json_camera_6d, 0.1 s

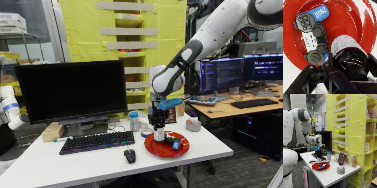R 101 187 780, 7 97 24, -80 19 -56, 59. Camera 521, -6 -96 -26
{"arm": {"position": [0.101, 0.187, 0.780], "rotation": [0.590, 0.156, -0.792, -0.805, 0.194, -0.561], "gripper": 0.059}}

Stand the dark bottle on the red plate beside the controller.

{"arm": {"position": [0.102, 0.180, 0.766], "rotation": [0.576, 0.179, -0.798, -0.815, 0.195, -0.545], "gripper": 0.019}}
